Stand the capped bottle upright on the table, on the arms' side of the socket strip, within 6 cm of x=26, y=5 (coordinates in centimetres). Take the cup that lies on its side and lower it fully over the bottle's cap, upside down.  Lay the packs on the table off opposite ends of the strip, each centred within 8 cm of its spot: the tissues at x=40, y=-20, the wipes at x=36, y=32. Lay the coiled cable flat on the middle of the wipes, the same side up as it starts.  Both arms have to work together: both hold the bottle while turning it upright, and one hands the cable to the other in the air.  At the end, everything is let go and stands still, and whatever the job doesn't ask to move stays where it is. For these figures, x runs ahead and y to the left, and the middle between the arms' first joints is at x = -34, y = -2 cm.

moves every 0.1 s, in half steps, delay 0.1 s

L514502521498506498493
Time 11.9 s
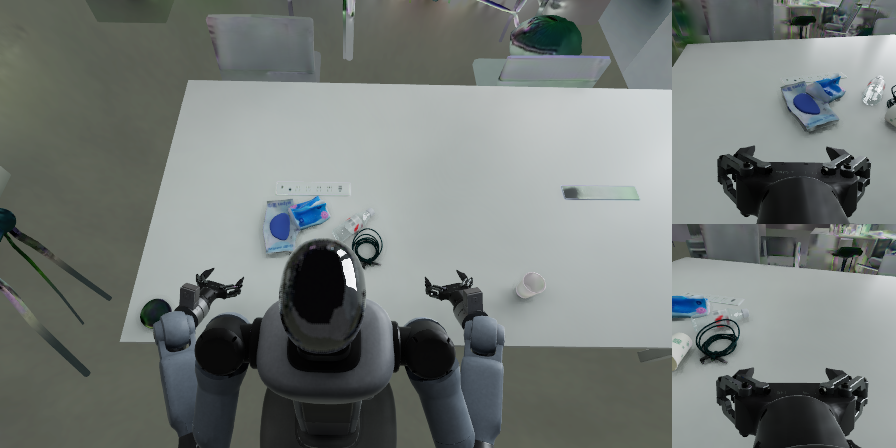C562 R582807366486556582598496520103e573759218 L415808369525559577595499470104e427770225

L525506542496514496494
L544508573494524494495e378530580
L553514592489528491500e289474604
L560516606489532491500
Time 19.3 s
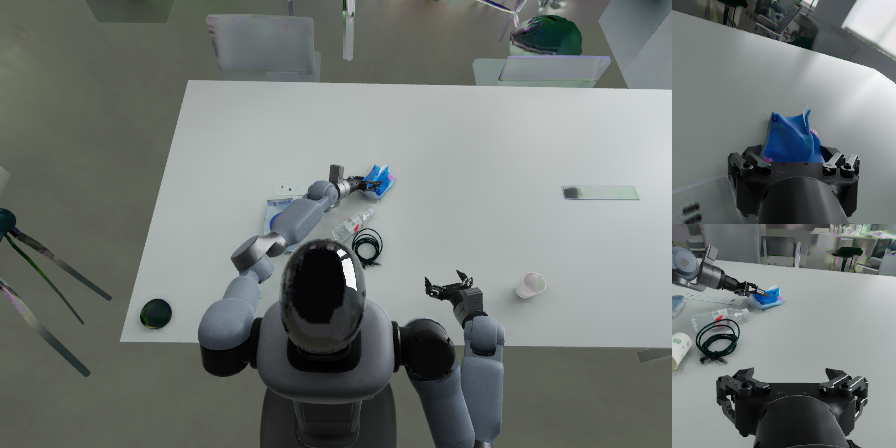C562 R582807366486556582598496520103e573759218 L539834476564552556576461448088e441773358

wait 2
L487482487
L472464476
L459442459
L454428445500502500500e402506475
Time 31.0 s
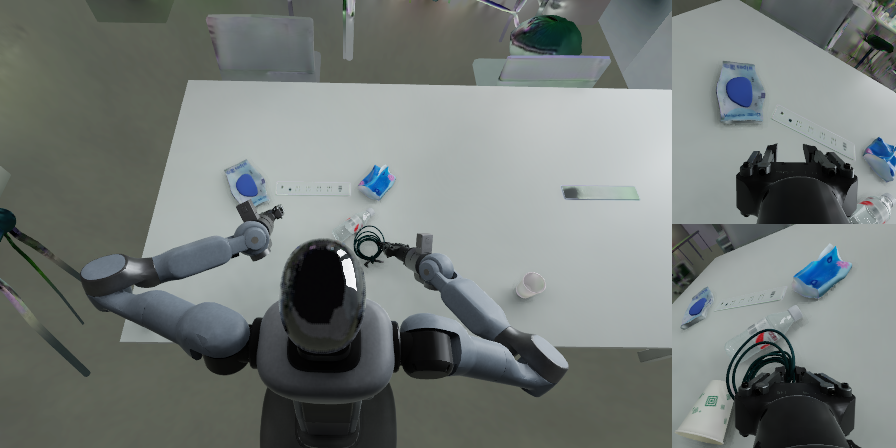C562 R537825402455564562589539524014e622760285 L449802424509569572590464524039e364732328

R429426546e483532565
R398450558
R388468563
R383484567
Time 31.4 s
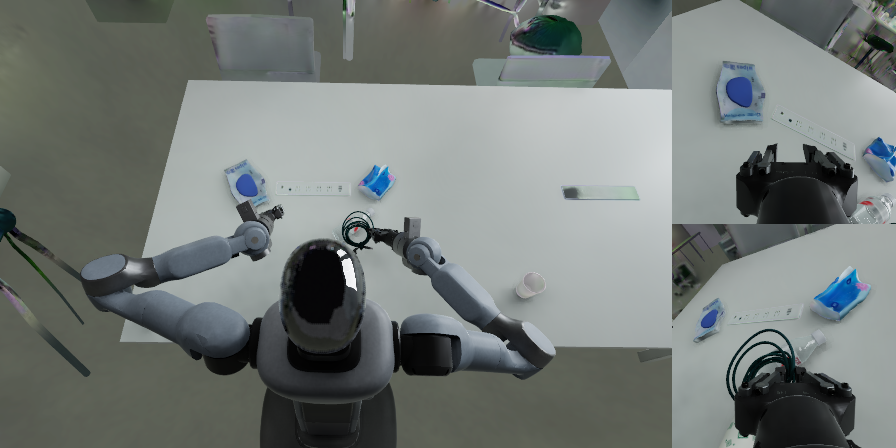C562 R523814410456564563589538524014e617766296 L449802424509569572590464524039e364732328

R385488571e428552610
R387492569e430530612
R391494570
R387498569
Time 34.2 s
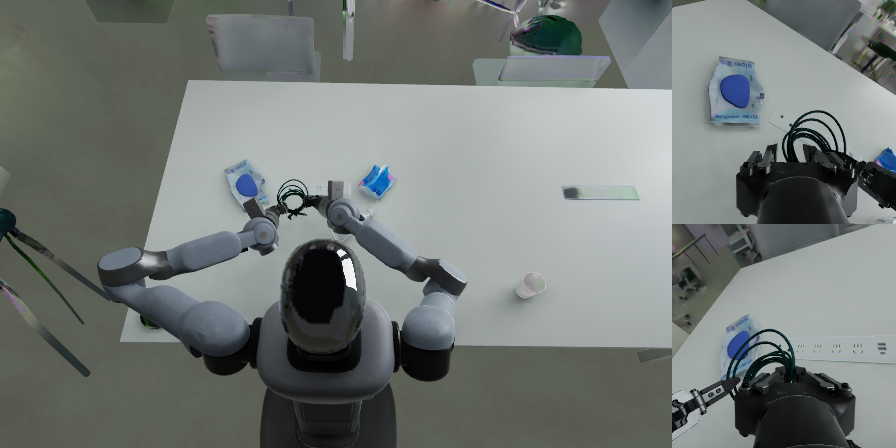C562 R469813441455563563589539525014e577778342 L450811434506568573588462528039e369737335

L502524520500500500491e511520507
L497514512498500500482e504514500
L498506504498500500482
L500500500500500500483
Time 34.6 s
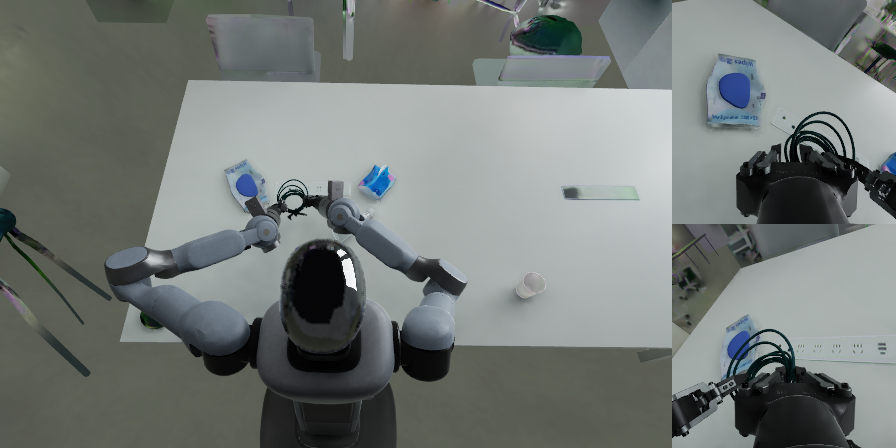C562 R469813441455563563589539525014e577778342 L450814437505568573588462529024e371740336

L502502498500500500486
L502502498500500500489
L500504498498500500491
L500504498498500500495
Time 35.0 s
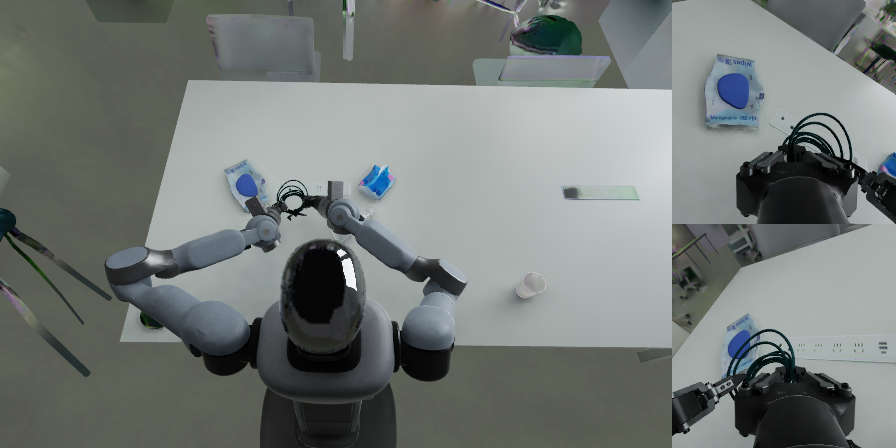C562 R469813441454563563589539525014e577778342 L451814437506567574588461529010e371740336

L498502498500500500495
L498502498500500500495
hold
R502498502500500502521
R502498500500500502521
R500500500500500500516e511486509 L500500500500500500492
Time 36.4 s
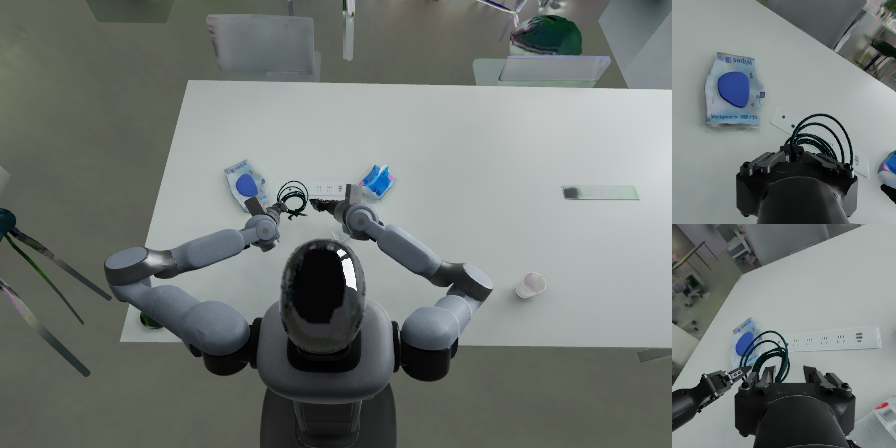C562 R482801429452563561586548519041e595772335 L449815438506568573588462528005e370740336

R590472441475518536509 L408508555498496504496
R594478447475520536515 L393508564498494504496
R592480447475518536510 L383506567500494506496e488502479
R592480449475518536515 L385508567500496506496e493508483
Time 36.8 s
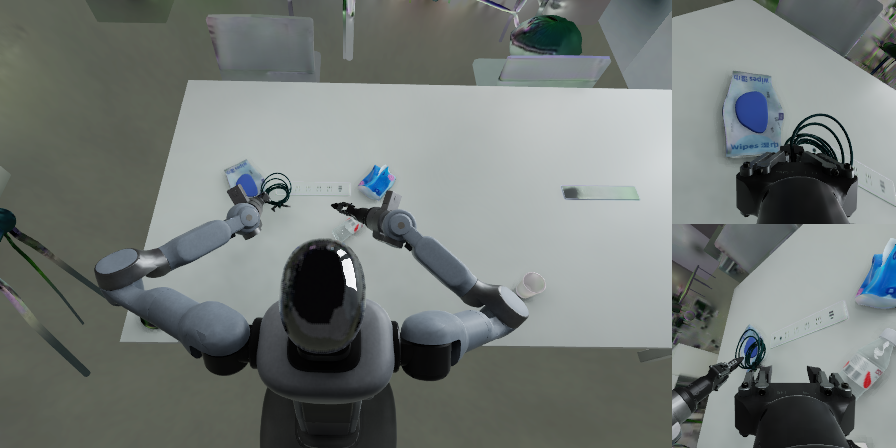C562 R501794418443560557572570498054e612766317 L432816449504569572588464530005e368737332

R595482451473520534511 L382512563498494504496
R592484449473520534516 L388516559498494504496
R593486451473520534511e553412402 L394516558498494504496
R589492455472520532515e542408415 L413528547
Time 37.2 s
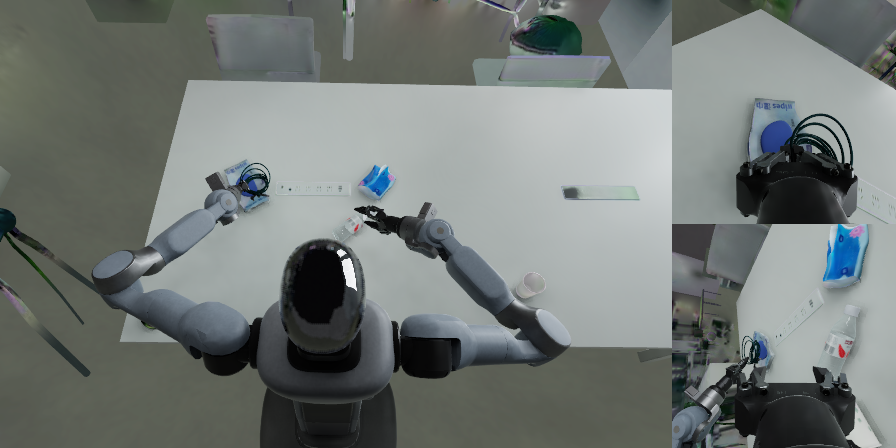C562 R519788408435554554549584476072e626752297 L411818461501570572589466532005e367738331

R579494460474518532510 L433538537e513524509
R545508483483512519507 L463550517e513530507
R512524503488508507500 L482556501
R494514506494504504500 L496544498
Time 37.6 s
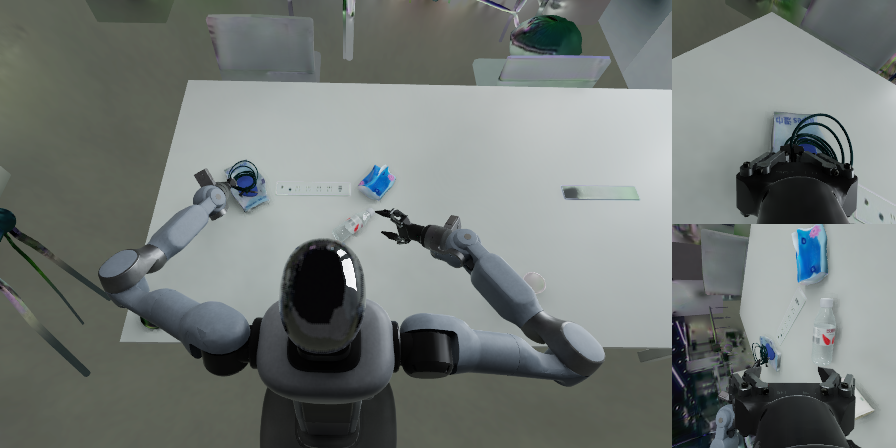C562 R531787403431549553532586461084e631737286 L401826467499570572588467533005e369741333

R500506506e492524497 L498534498
R504502504e494520494 L496518498500500502526
R502504502 L498508498498500502526
R502504500 L498504498498500500521
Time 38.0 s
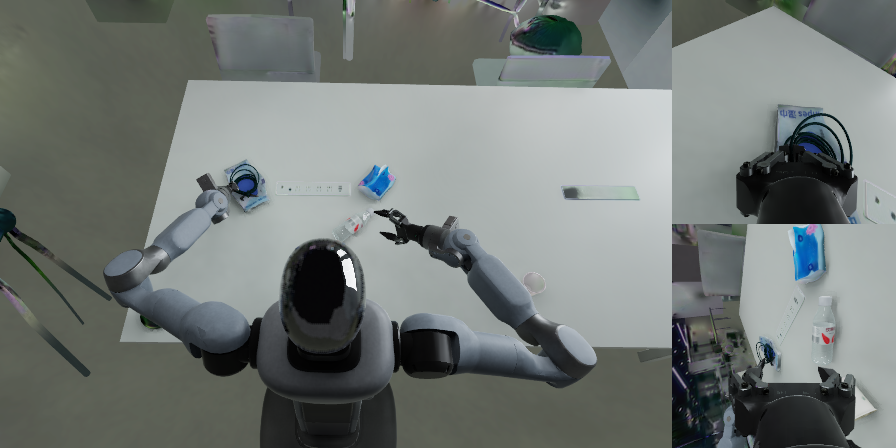C562 R530787403431549553530586460084e630742286 L400831467499570572589468533015e370743334

R502504500 L500504498500500500507
hold
hold
hold
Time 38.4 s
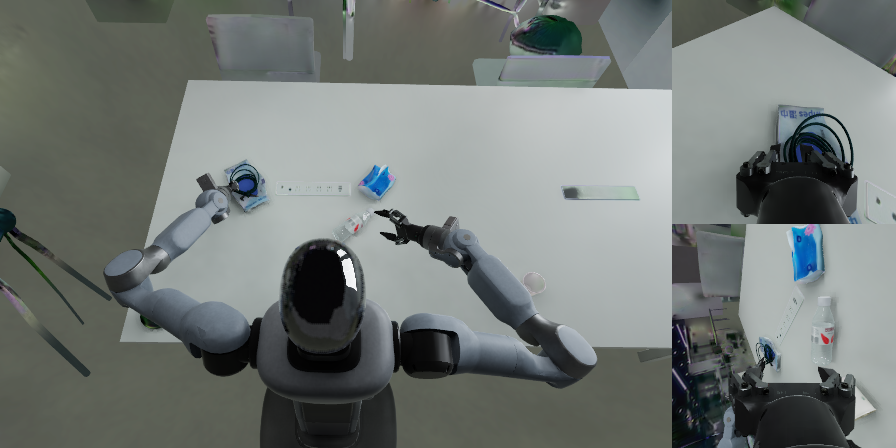C562 R531788403431549553530586459084e630742286 L400831467498570572589468533029e370743334

hold
hold
hold
hold
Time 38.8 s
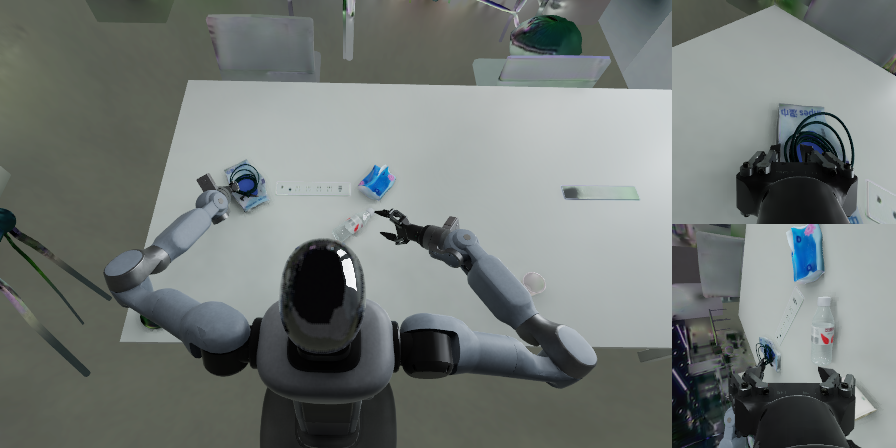C562 R531788403431549553530586459084e630742286 L400831467498570571589468533029e370743333

hold
L501482484
L501464466
L510444443500502500505
L521432432500506502505
L561442433496518506500
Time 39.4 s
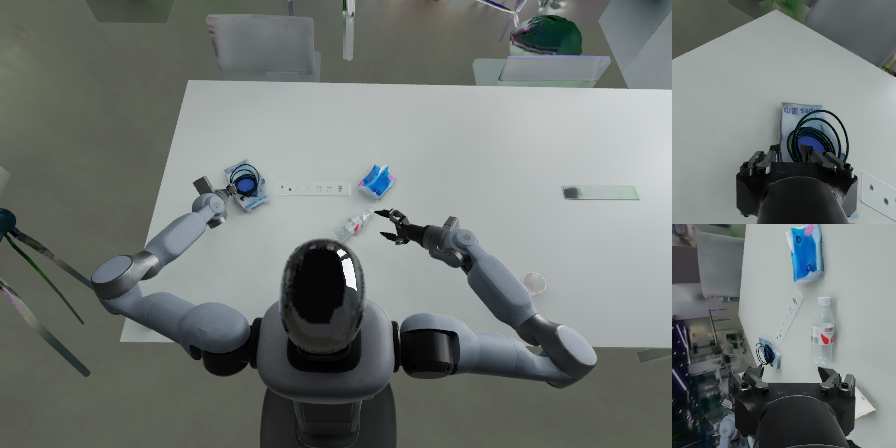C562 R531788403431549553530586459084e630742286 L400824458498570571589469533032e366739327

L596456439493530511500
L620472445491538515512e500504498
L618480449491538517512e507516510
L625488454489540517509
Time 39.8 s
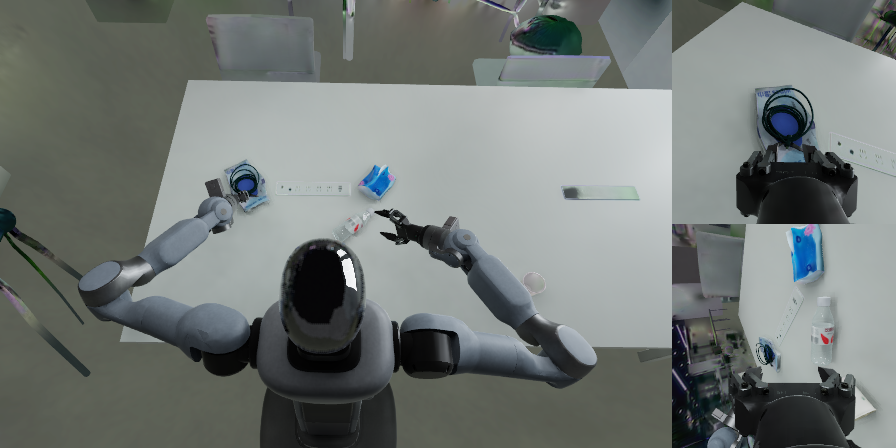C562 R531788403431549553530586459084e630742286 L417817446505574567597480516040e363736324

L629492454489542519500
L627490460491542519512
L627492458489542519512
L625492458489542519509
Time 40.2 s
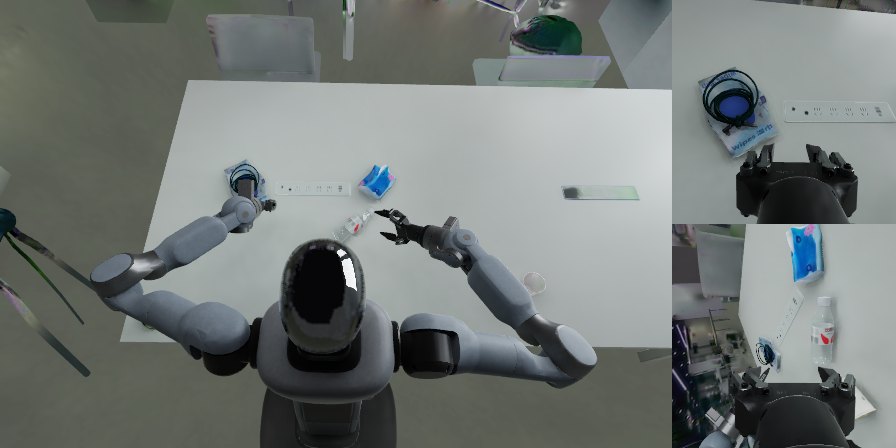C562 R531788403431549553530586459084e630742286 L442816437513581558599493488052e368739331

L623490460491542519500
L621492459491540519512
L619494461491540519511
L619494461489540517508e568406605
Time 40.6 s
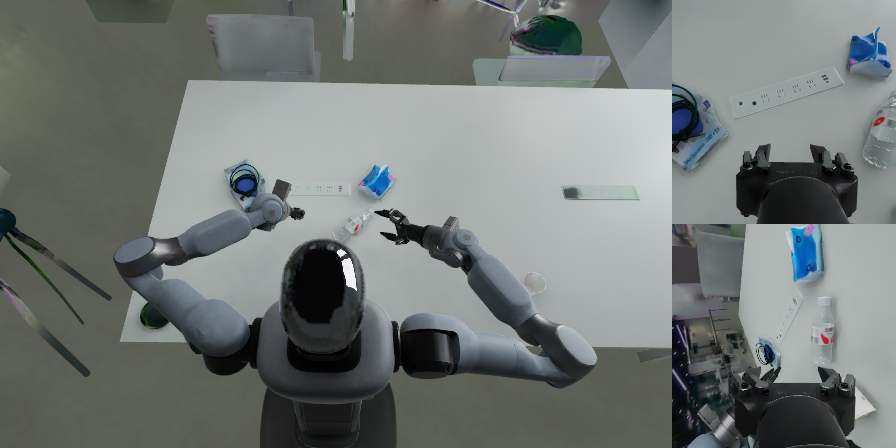C562 R531788403431549553530586459084e630742286 L467816428517587547591504459063e378738346

L608492468492538521500e584380606
L602490476494536521512
L602494472493536519512
L596500475493536519509e632378568
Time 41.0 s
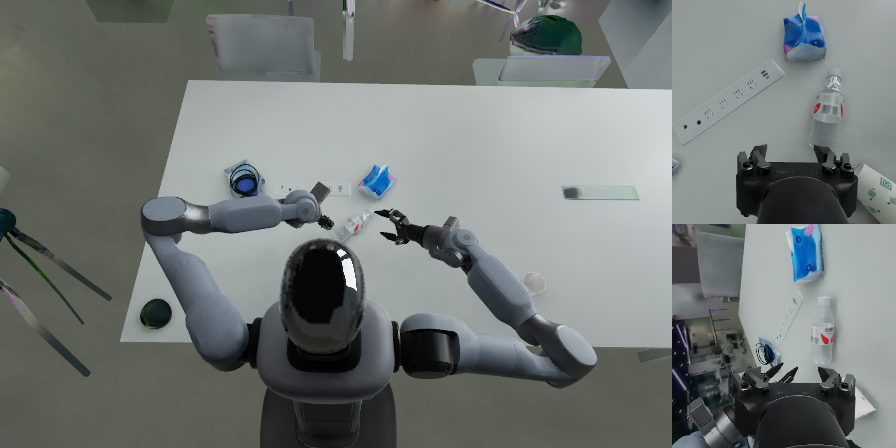C562 R531788403431549553530586459084e630742286 L492815419517592535575511435074e396719365

L591502479493534519500e646376553
L556510502497520514500
L527520516501508508500
L503520512e529490506
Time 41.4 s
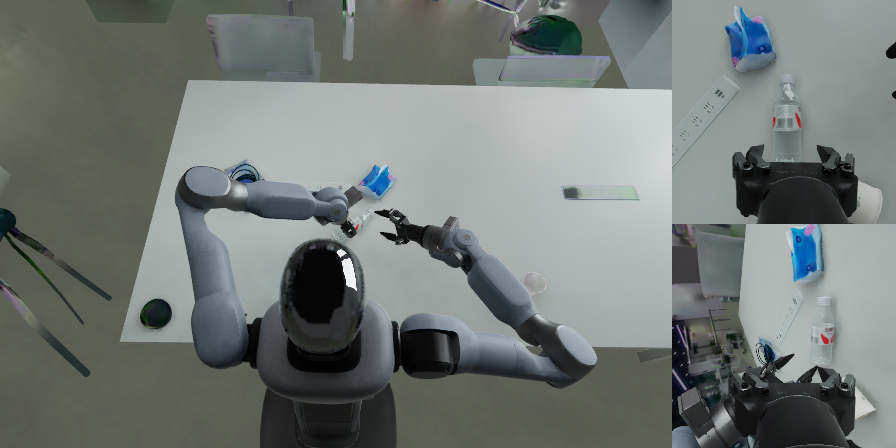C562 R531788403431549553530586459084e630742286 L508817414514595528559514421080e419702375

L502508502e518484503
L498496506
L500496506
L500498504
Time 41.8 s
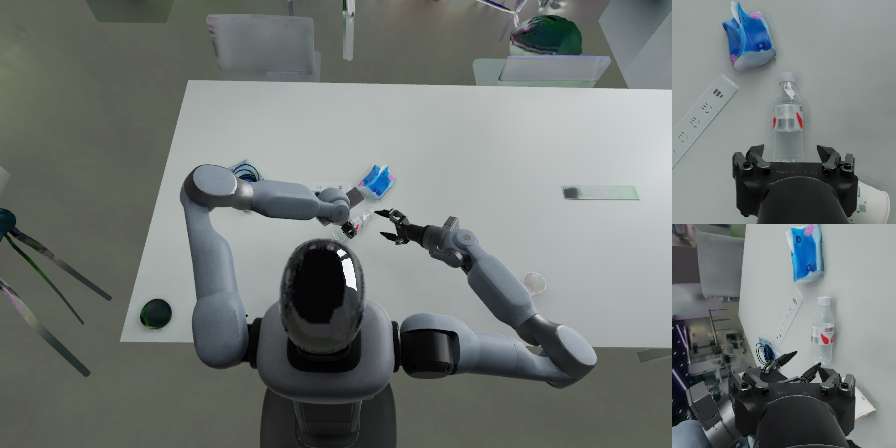C562 R531788403431549553530586459084e630742286 L508819415513595527559515420080e422701375

L500498504
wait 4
L504518506
L509538513
L509554517500496500500e539510509
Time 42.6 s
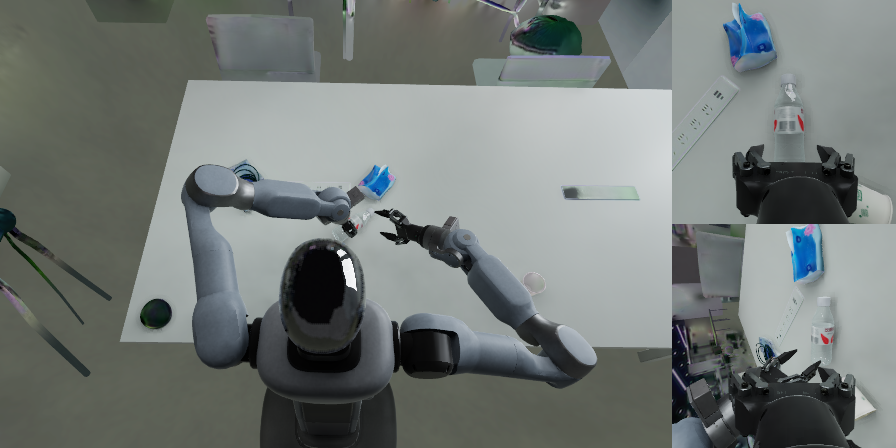C562 R531788403431549553530586459084e630742286 L509820416513595528559515421080e422701376

L508556519e545508509
L504544520
L504538520
L503534512500498500492
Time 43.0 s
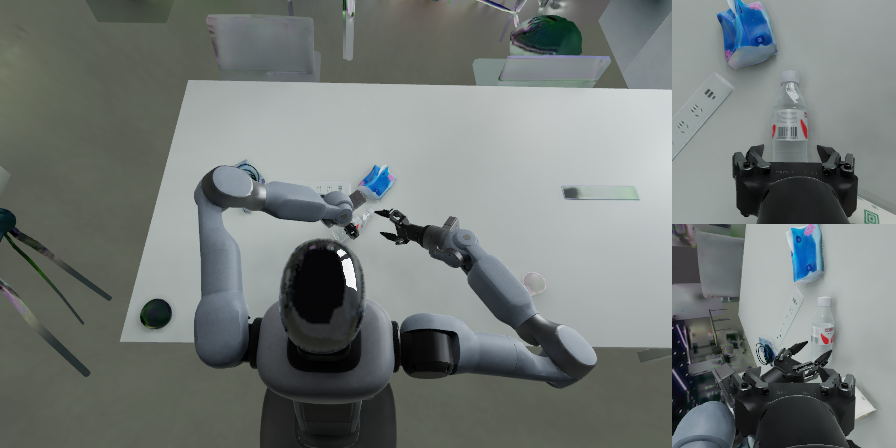C562 R531788403431549553530586459084e630742286 L511830419513595528560515421080e430704378

L503530510500498500492e522506504
L500518506500500500484e518498503
L498504502500500500484
L498498504500500500484
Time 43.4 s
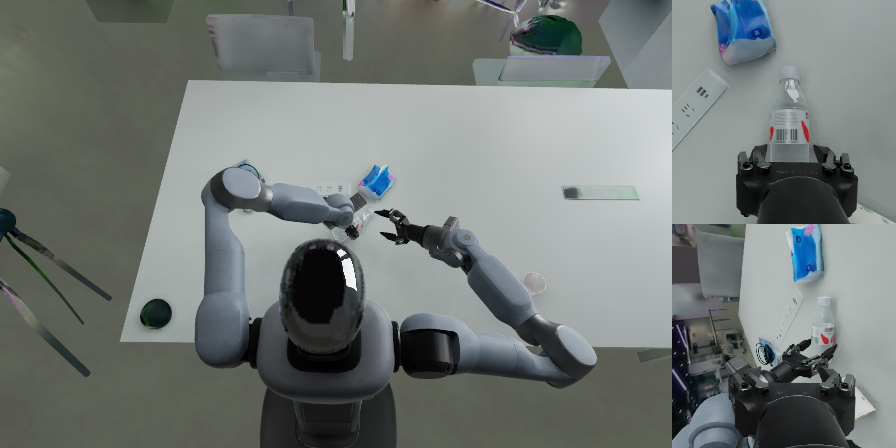C562 R531788403431549553530586459084e630742286 L512835420513595527560514422067e433707378

L498500502500500500484
L500500502500500500484
L498500500502500500484
L498500500502500500484
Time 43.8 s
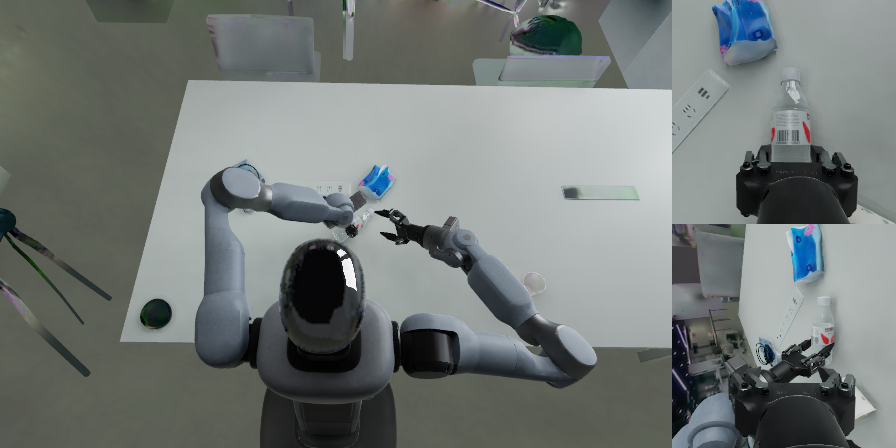C562 R531788403431549553530586459084e630742286 L512835421513595528561514422055e433706378

L500502498500500500492
L500500500500500500492
L500500500500500500492
L500476500
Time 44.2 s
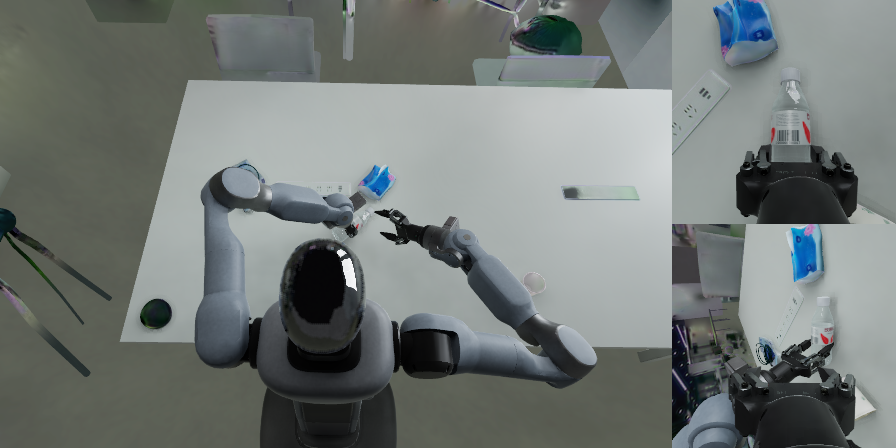C562 R531788403431549553530586459084e630742286 L512835421513595528561515422055e433706378

L500450500
L477428508508502505490
Re494518494 L453422510515506509490
R483512513e478558506 L424440506519510515490
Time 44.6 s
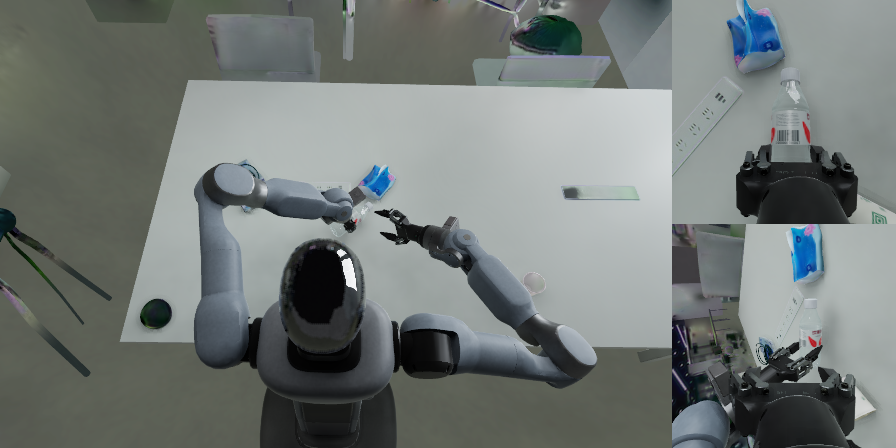C562 R531788403431549553530586459084e629744286 L508825422511594531560519422055e430699377

R466522525 L410456509523512516490e468434474
R441536545 L424476502519510515490e482444479
R428544558 L442480502515508511490
R419548562e419616564 L472490500506504506490
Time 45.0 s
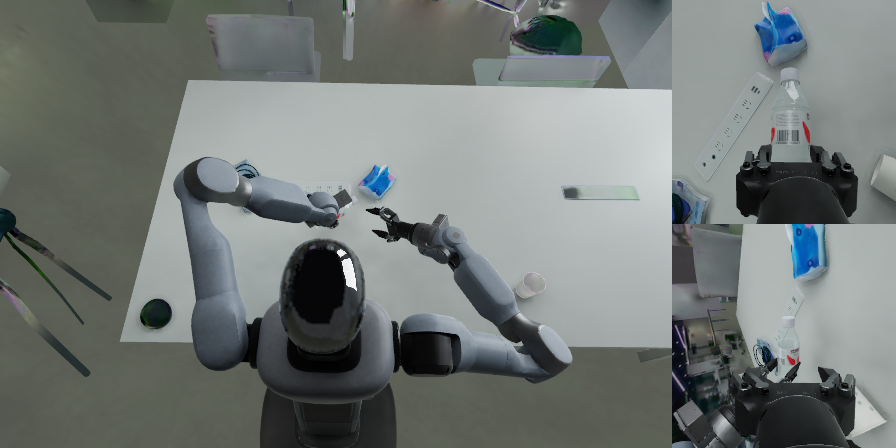C562 R525793408431550553530586459084e624756290 L494817425505590543553534422055e424688373

R422548562e416600561 L490496499
R439538547 Le520480496
R460528533 Le524476496
R483514519
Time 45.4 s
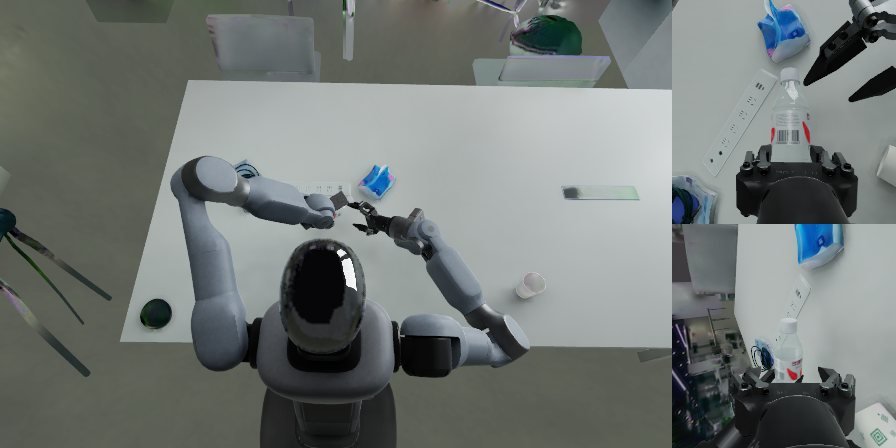C562 R508803420431549553529586459084e609775302 L490816425503589545550538422055e424685372

R494504506
hold
hold
hold
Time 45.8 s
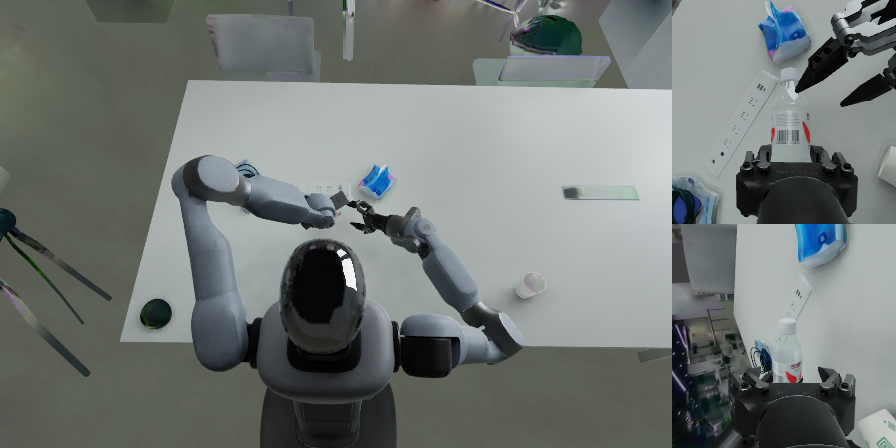C562 R507804421431549553529586459084e607777303 L490815425503589546550538422055e425684371

hold
hold
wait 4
R485510511
R469518520
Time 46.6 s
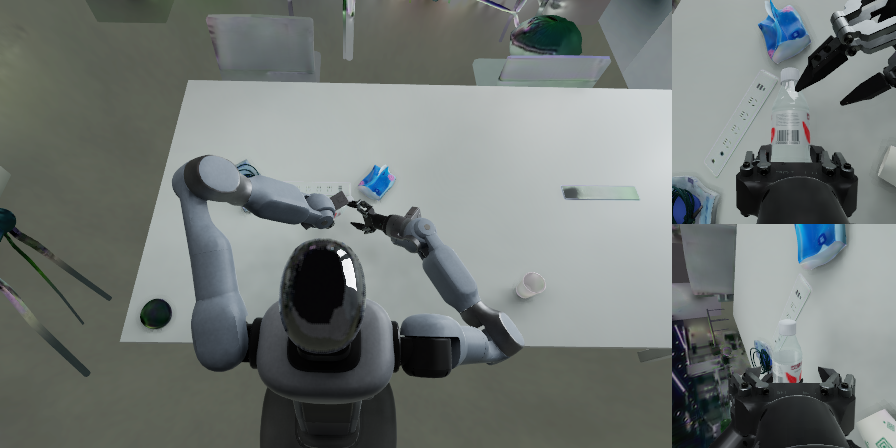C562 R507804422431549553530586459084e606778304 L490816425503589546550538422055e426684371

R458528525
R458530527
R462528525
R467524521
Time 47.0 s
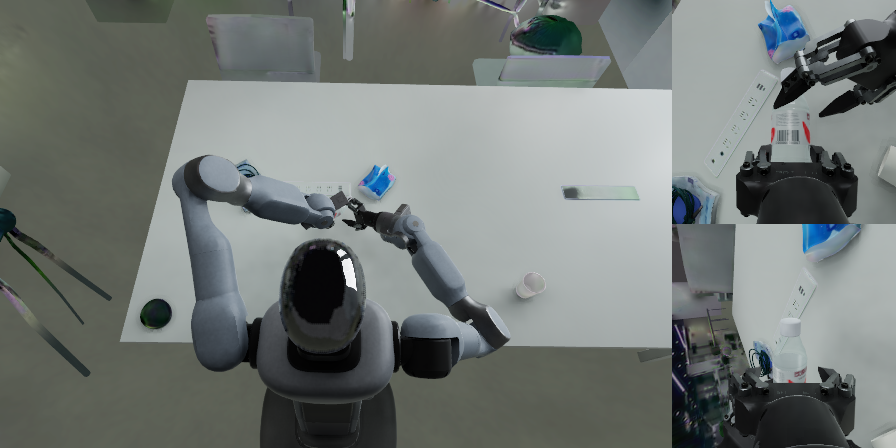C562 R499808427431549553530586459084e600782309 L490816425503589546550538422055e426684371

R475520516498500498492
R481516513500500498492
R490510507500500500484
R496508500498500500484
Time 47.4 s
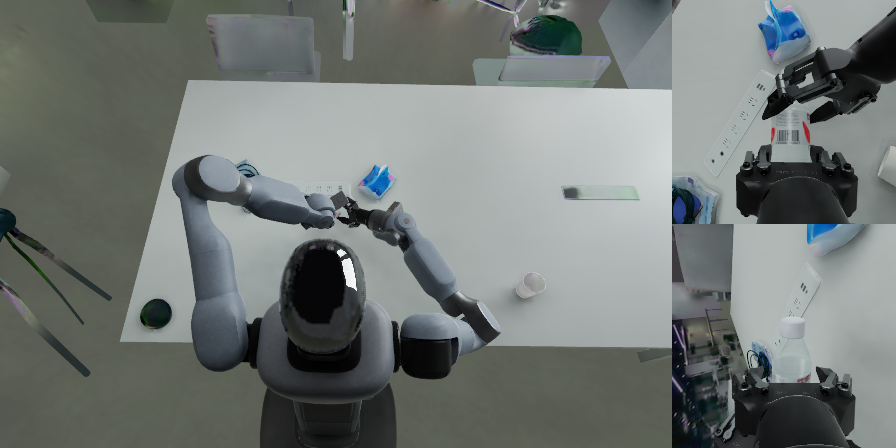C562 R495811430432550553530586459076e596784313 L490816425503589546550538422055e426684371

R498504498498500500484
R498502498500498500484
R498504498500498500484
R498502498500500500484
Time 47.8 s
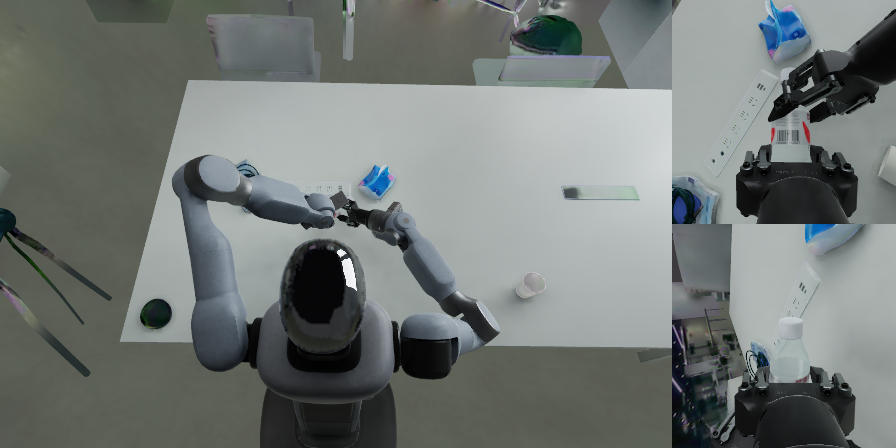C562 R494812430431550553531586459057e596784313 L490815425503589546550538422055e426683371

R498500500500500500484
R500500500500500500492
R496492504508496493492 L498494504508498493490
R493482509515494487492 L497488508515494487490
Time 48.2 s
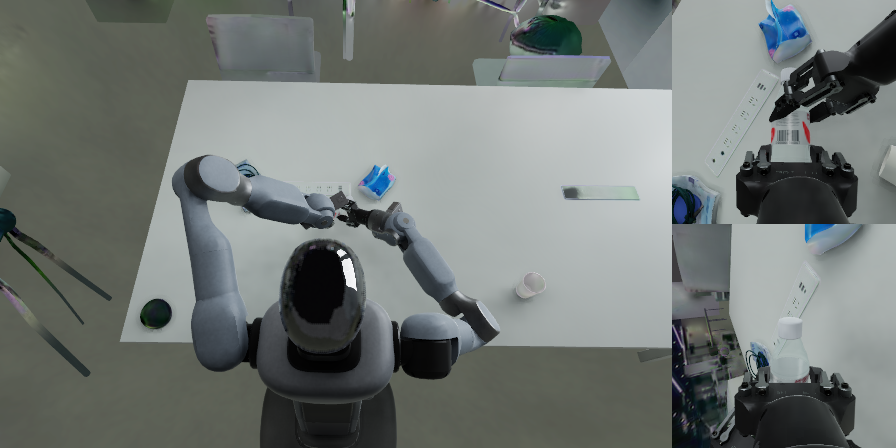C562 R494812430431550553531586459055e596784313 L490815425503589546550538422055e426683371

R487468513524490478490 L493478513524492478490
R483460515532488473490 L491472515532490471490
R477456516536486469490 L487470515536488469490
R477458514536486467490 L487472515536488469490e438554497
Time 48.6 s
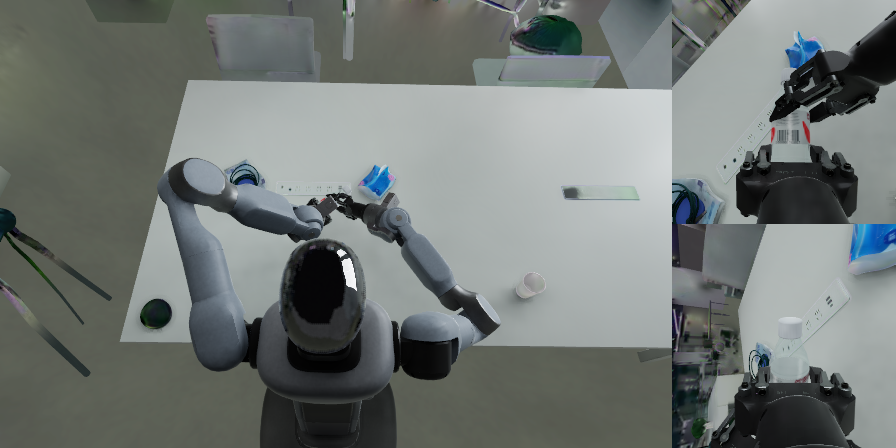C562 R492804434436550559548586480055e596781319 L489810430514576564563543435055e416687370

R477456514536486467490 L487470517536488469490e444564498
R477458514538486467490 L487470517536486467490
R477460514538486467490 L487470517536486467490
R477460514536486467490 L487470517536488467490
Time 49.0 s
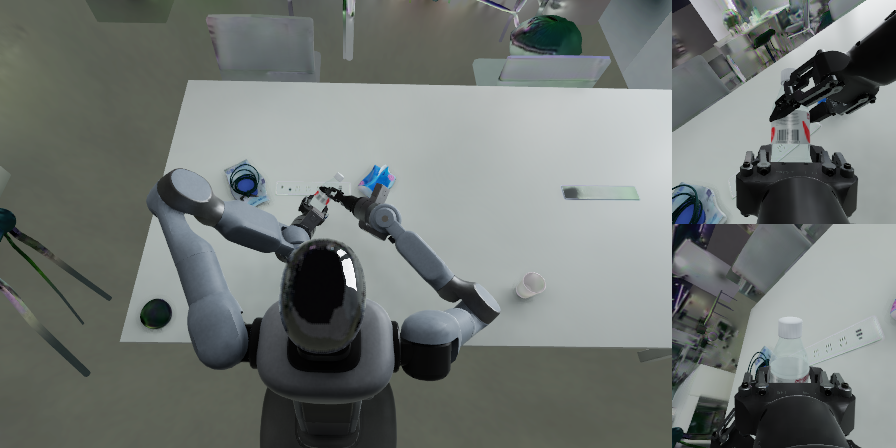C562 R488795438442546567567574507055e596778325 L486802435522551583578542454055e407699370

R477460514536486467490 L488468521536488469490
R479462516536486467490 L488468523536488469490
R479464514535486465490 L490468523536488469490e484598497
R479466514537488465490 L490468523538488469490e477612488
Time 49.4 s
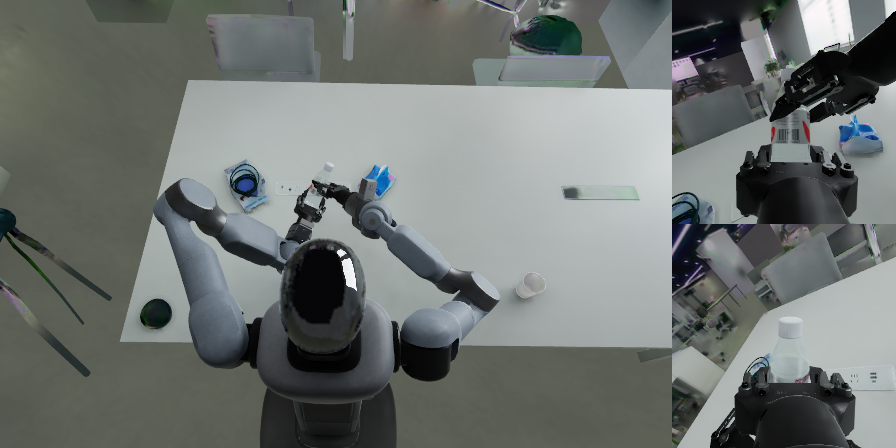C562 R483786441445541573580551532055e596774332 L483794440522521595591532472055e405713371

R479466514537488465490 L488466523538486467490
R479468514536488467490 L488466523538486467490
R483468515536488469490 L490464525536488469490e477632456
R483472513534488469490 L488468523534488471490
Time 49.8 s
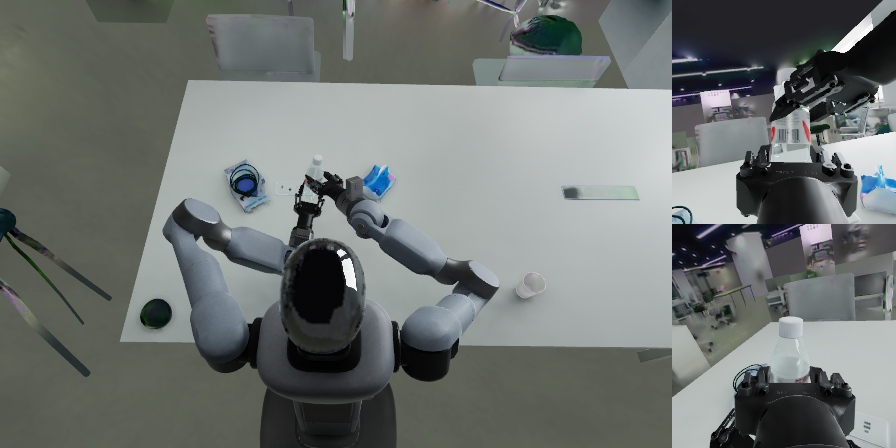C562 R478778443446532578584520550055e596768338 L480786444513490599598515488055e403734368

R487482511524492476490 L489478517526490478490
R493490509517494483490e506468524 L493484513519494485490e501578462
R498500506507498491490e507474517 L496492506510496493526
R502504504 L498498502504498500526
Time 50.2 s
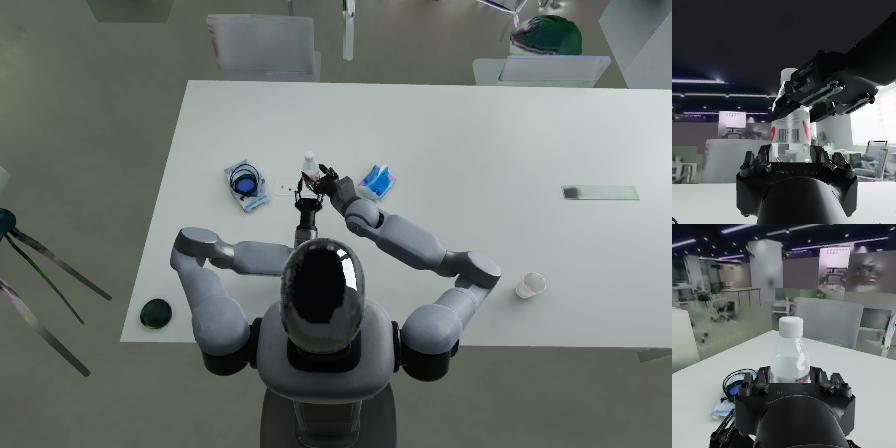C562 R475774445446527580583499556055e597763343 L479781447505473596600502495056e401754359

R504504502 L500500500500500500521e493518485
R504500502 L496502500500500500507e491518483
R502500502 L494504498
L498504498
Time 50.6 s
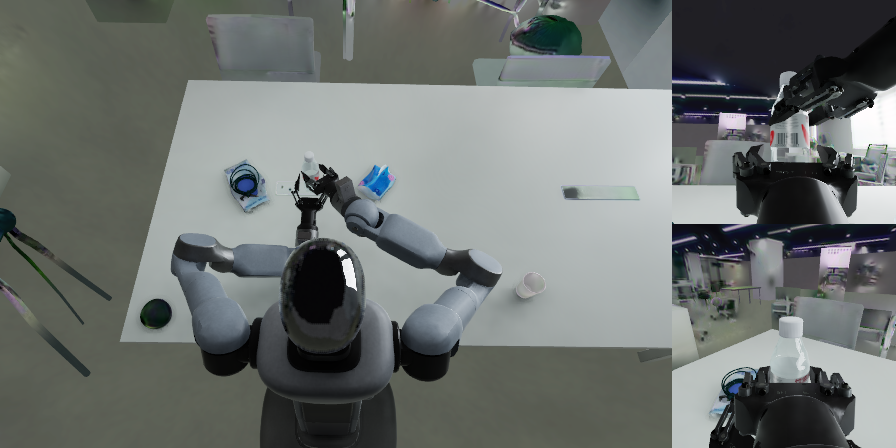C562 R475774445446527580583498556055e597762344 L479780447505472596600501495079e400757357

hold
hold
hold
hold
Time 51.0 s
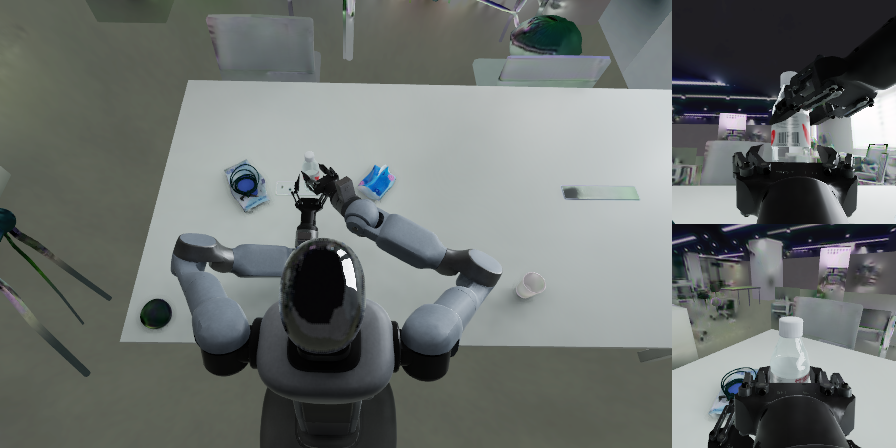C562 R476774445447527580583498556055e597762344 L479780447505472596600501495079e400757356

hold
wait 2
L496506476
L496514452
L486528421494504502500e453544433
